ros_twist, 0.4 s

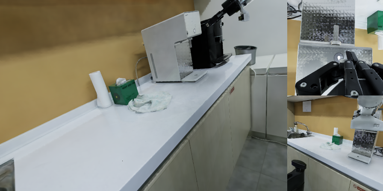R 558 -388 286, 86 27 -44, -30 95 -1, 0. Camera 191 450 281, 73 -60 -32, -68 -69 -26

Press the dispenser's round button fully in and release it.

twist: {linear: {x: 0.000, y: -0.002, z: -0.001}, angular: {x: 0.00, y: 0.00, z: 0.00}}
gripper: {position: 0.000}
